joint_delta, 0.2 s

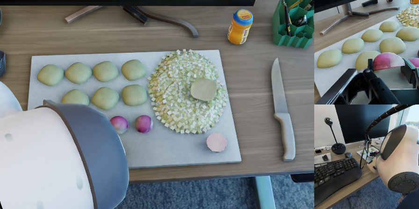R joints 19 46 11 -118 -118 108 -12, 625 152 59, 83 -48 -29, -53 -83 -14, 49. Camera 152 -2 861, 54 -7 -84, -3 -100 6

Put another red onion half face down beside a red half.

R516531482515490490526460
